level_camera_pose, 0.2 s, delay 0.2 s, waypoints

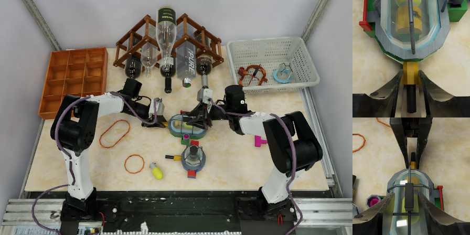R 15 856 470, -97 21 11, 12 0 99, 31. L -87 936 493, 87 48 -12, -16 5 -99, 20. Camera 957, -3 87 48, 100 4 0
R504714368403521511512500599031 L478734373587548488484505401020

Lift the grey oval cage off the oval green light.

R503715369404523515516500599030 L477735372586549487484501401000
